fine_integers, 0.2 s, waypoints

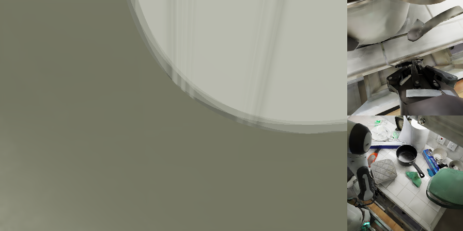R 214 71 -85, 47 -19 -86, -31 -95 4, 0. Camera -1058 1280 964, 31 -78 -54, -93 -37 0
21448,7115,-8454,28860,-4467,7734,0

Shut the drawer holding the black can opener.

22277,8841,-9037,29293,-4765,8137,0
